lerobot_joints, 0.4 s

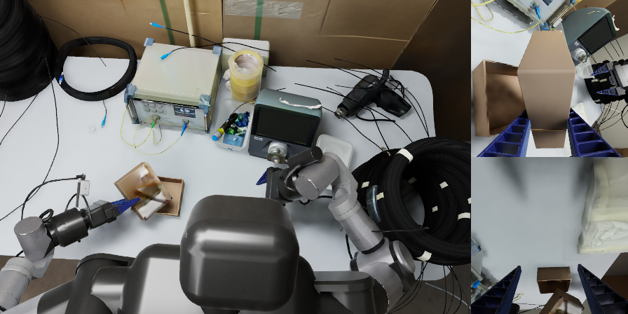R joints -26 -37 22 -115 -62 88 49, 304 -76 124, 2 42 -91, -100 6 0, 74. L joints 26 61 -4 -93 151 51 152, 271 295 139, 59 -73 -35, -25 -57 78, 42. Camera 9 -24 1224, 35 2 -93, 6 -100 0
{"right_j1.pos": -25.8, "right_j2.pos": -36.9, "right_j3.pos": 22.4, "right_j4.pos": -115.5, "right_j5.pos": -61.6, "right_j6.pos": 87.9, "right_j7.pos": 48.9, "right_grip.pos": 71, "left_j1.pos": 25.6, "left_j2.pos": 61.0, "left_j3.pos": -3.9, "left_j4.pos": -93.3, "left_j5.pos": 151.4, "left_j6.pos": 50.6, "left_j7.pos": 151.9, "left_grip.pos": 41}

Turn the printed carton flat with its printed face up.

{"right_j1.pos": -25.9, "right_j2.pos": -37.0, "right_j3.pos": 22.5, "right_j4.pos": -115.5, "right_j5.pos": -61.7, "right_j6.pos": 87.8, "right_j7.pos": 49.0, "right_grip.pos": 71, "left_j1.pos": 28.6, "left_j2.pos": 45.2, "left_j3.pos": -1.9, "left_j4.pos": -88.1, "left_j5.pos": 154.6, "left_j6.pos": 53.9, "left_j7.pos": 153.1, "left_grip.pos": 34}
